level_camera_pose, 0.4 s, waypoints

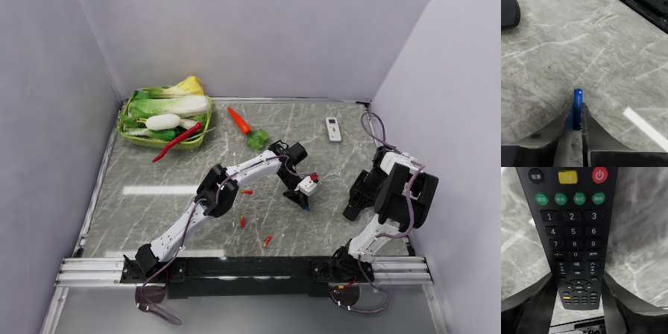R 423 934 429, 0 100 0, 79 0 -61, 48. L 220 911 403, 62 43 -66, -72 -1 -69, 9. Camera 953, 2 85 52, 100 -2 0
R606733357500600500579500439048 L555728351562543434428499431009

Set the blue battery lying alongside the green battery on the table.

R606733357500600500579500439003 L556727347562535430425500434000
